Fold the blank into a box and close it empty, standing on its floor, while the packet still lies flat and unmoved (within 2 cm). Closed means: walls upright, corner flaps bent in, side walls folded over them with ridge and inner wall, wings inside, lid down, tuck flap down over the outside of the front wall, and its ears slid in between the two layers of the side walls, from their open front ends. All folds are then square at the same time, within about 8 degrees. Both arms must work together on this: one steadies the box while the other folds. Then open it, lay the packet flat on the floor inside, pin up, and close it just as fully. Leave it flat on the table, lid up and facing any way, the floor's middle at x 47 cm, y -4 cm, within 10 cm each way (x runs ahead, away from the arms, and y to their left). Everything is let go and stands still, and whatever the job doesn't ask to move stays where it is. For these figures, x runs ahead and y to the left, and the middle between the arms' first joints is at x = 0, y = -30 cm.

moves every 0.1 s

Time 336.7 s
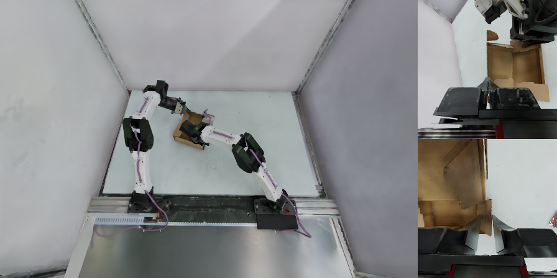C560 R494734395526574562592500461031 L474709419587549498469551420001

R501511496
R501511496
R501509497
R500506498
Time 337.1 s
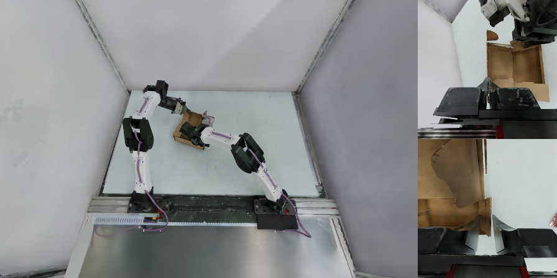C560 R494736394526574561592499462031 L474709419587549498469551420001

R500502500
hold
hold
hold
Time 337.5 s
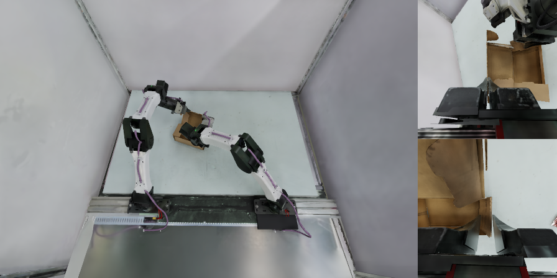C560 R494737393526575561592499461031 L474709419587549498469551420001

R502499501
hold
R501499501500501499494
R501499501500501499494
R500499501500500499488
R500498501500500500488
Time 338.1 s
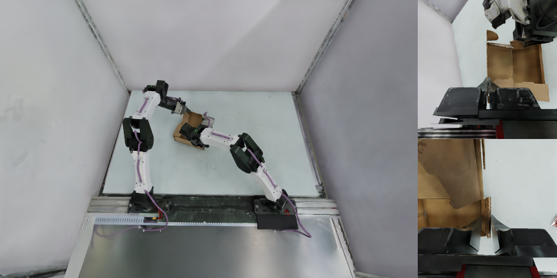C560 R495738393527574561592499461020 L474709419587549498469551420001

R499496501500500500488
R499496501500500500491
R499496501500500500492
R499497501500500501494
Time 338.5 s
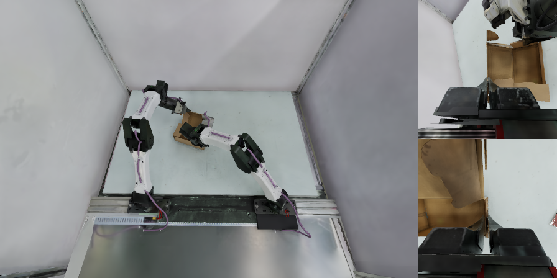C560 R495737393528574561592498460008 L474709419588548498470552420001

R499499501500500501495
R499499501500500501495
R499499501500500501495
R499499501500500501504
hold
hold
hold
hold
R498499500
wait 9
L500500500499500500526
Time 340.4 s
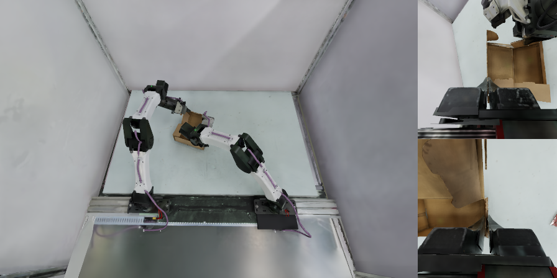C560 R494737393527575561592499461008 L474709419587549498469552420003

L500500500499500500526
L500500500500500500522
hold
R502501499
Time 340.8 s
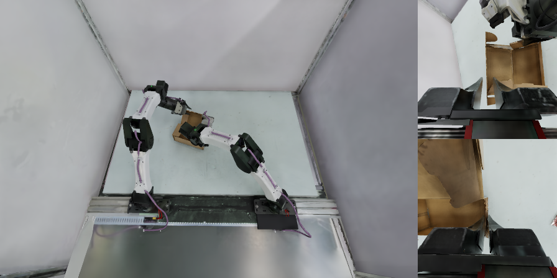C560 R494736394527574561592499461008 L474710419587549498469551420026

R502501499
R502501499
R502501499
R502501499
R502501499
R501501499
R502502499
R502501499
R502501499
R501501499
R501501499
hold
R502501499
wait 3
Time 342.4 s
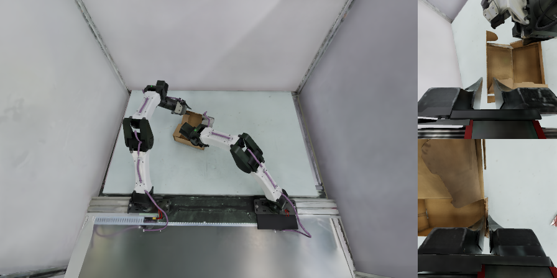C560 R494737393527575561592499461008 L474710419587549498469551420026

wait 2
L498492493498500500500
L495485485497500500500
L492475495499495501500
L488464507501489501500
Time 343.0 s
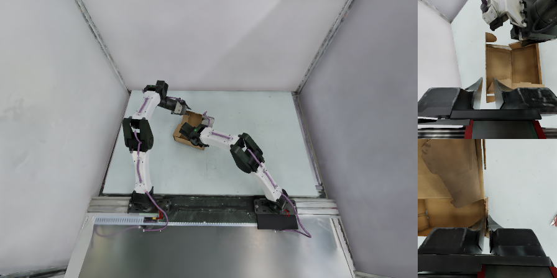C560 R494737393527575561592499461008 L474708418587549498470550418026

L482464509497472500527
L476468508491456499527
L472478498485446499519
L472479500484442500500
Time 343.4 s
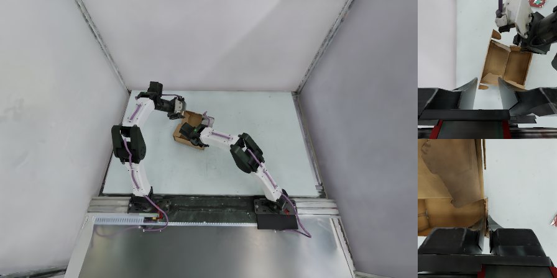C560 R494737393527575561592499461008 L468703414582553521499538408053

L471484506485439499500
L468493508484436499500
L476509506482432499536
L482518504482429499536
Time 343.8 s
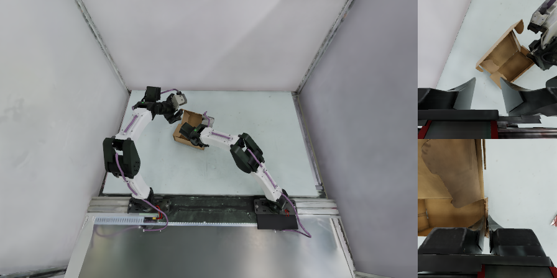C560 R494737393527575561592499461008 L461702413563561548543524413063

L486526500481428500526
L485530497481427501500
L492525504485437501500
L500527510487447502500
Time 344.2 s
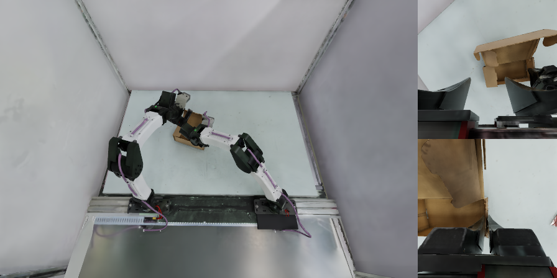C560 R494737393527575561592499461008 L460712412523576560588510453088

L502518513492464502500
L499507511498476502500
L495498507501486502500
L495492508504491501500
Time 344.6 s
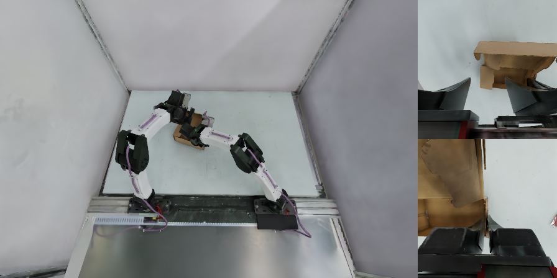C560 R494737393527575561592499461008 L460718413510581558595509472088

L498492509504494501500
L499492509504495501500
L500492509504496501500
L501495506503498501500
